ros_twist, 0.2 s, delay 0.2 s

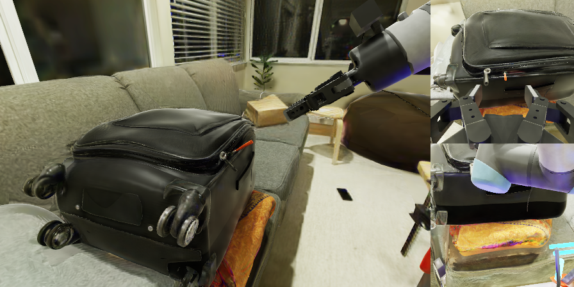R 643 -84 461, 80 5 -60, -1 -100 -10, 60. Camera 590 325 570, 43 -80 -40, -89 -46 -3

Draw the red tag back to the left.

twist: {linear: {x: 0.000, y: 0.002, z: -0.001}, angular: {x: 0.00, y: 0.00, z: 0.00}}
gripper: {position: 0.060}
